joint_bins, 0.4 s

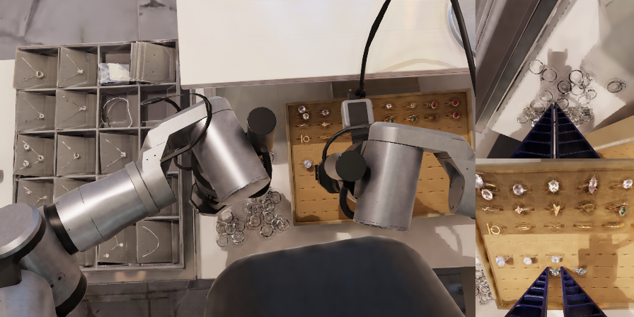R joints -38 -53 55 -123 -38 87 -14, 304 -182 55, 27 -3 -96, -8 -100 0, 18. L joints -56 22 -61 -89 52 90 -11, 303 9 30, 0 0 -100, 49 -87 0, 4. Camera 116 29 1113, 22 -4 -97, -16 -99 0

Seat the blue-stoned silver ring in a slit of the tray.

128 128 128 128 128 128 128 33 128 129 128 127 128 128 127 0
